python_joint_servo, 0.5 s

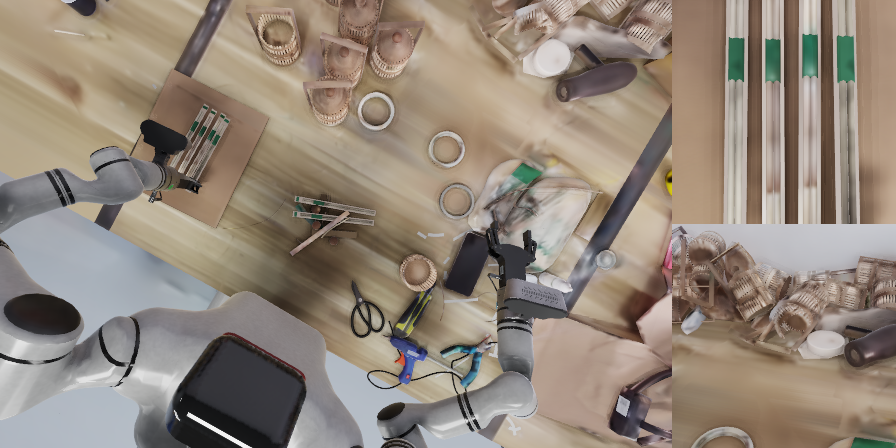R joints 1 122 -55 -96 -128 -66 127, 429 -332 197, 79 20 -58, 25 -97 1, 66. L joints -3 -71 139 94 128 51 -217, 154 370 21, 0 1 -100, 1 -100 -1, 9. Camera 295 20 961, -5 -3 -100, 50 -86 0
right.servo_j([0.010, 2.124, -0.957, -1.676, -2.233, -1.150, 2.208])
right.gripper.move(0.066)
left.servo_j([-0.057, -1.238, 2.421, 1.646, 2.235, 0.892, -3.792])
left.gripper.move(0.009)

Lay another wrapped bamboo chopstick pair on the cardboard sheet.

left.servo_j([-0.059, -1.259, 2.426, 1.617, 2.238, 0.874, -3.781])
left.gripper.move(0.023)
